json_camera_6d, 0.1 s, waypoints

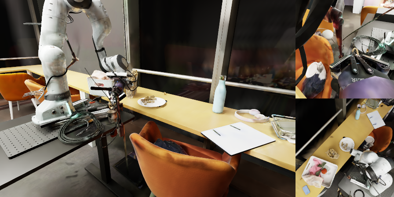R -209 34 930, -16 81 -57, -98 -6 20, 4. Camera 466, -1 -94 -34
{"arm": {"position": [-0.209, 0.034, 0.930], "rotation": [-0.124, -0.585, -0.801, -0.979, -0.061, 0.197], "gripper": 0.004}}

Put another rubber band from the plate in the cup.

{"arm": {"position": [-0.208, 0.055, 0.938], "rotation": [-0.124, -0.572, -0.811, -0.980, -0.058, 0.191], "gripper": 0.000}}
